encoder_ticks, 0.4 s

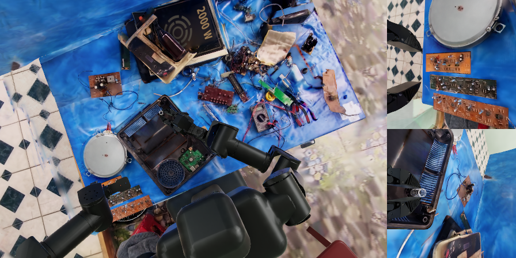R joints -1 -20 33 -108 -18 33 -4, 463 -23 45, 74 45 -50, 52 -85 0, 17. L joints -131 60 -163 -141 23 62 -35, 290 375 111, 3 27 -96, -99 13 1, 59. Camera 245 -57 1401, 7 -4 -100, -49 -87 0
2036,1815,2422,821,1847,2428,2004,17,552,2729,191,443,2313,2754,1646,59

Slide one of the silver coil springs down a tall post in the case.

2030,1812,2432,843,1842,2406,2002,13,552,2729,191,443,2313,2754,1646,58
